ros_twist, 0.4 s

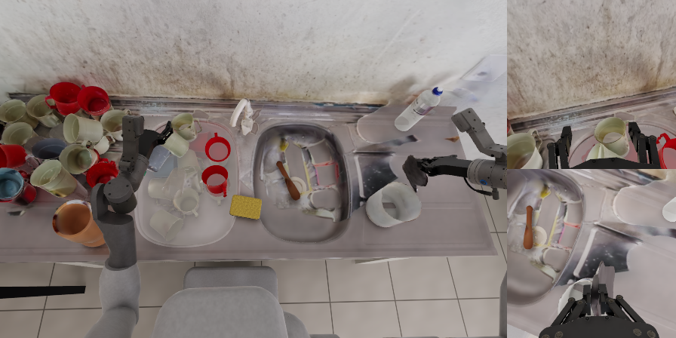R 433 -508 376, 48 23 -85, 42 -91 -1, 10. L 571 226 307, 96 -14 -26, -15 -99 -2, 72. Camera 135 2 1046, 37 -7 -93, -1 -100 8

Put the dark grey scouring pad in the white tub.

right_twist: {linear: {x: -0.088, y: -0.004, z: -0.001}, angular: {x: -0.01, y: 0.02, z: 0.07}}
right_gripper: {position: 0.000}
left_twist: {linear: {x: 0.000, y: 0.000, z: 0.000}, angular: {x: 0.00, y: 0.00, z: 0.00}}
left_gripper: {position: 0.072}
